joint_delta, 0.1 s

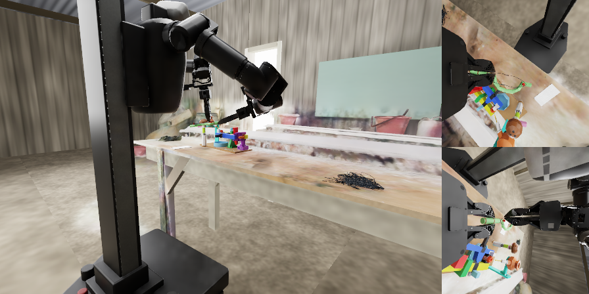R joints -38 -46 51 -88 -33 -5 77, 373 -60 169, -31 87 -38, 94 34 3, 16. L joints -96 23 -98 -102 -31 -62 -60, 339 -8 182, 7 -10 -99, 83 56 0, 1. Camera -577 -840 258, 76 62 -18, 63 -77 0

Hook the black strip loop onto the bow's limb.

R500500500499500500499484 L506506500496492501505499
